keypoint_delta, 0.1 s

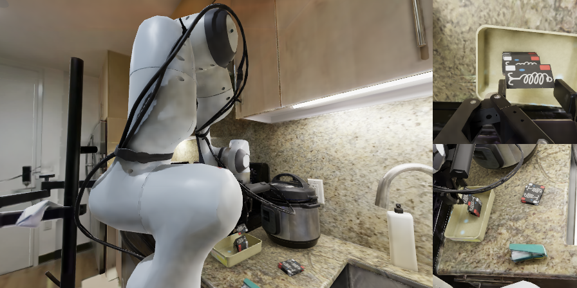R 87 289 735, -2 100 5, -76 2 -65, 55. Camera 404, 0 -6 100, 100 4 0

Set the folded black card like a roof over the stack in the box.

R501503506495501494502499500
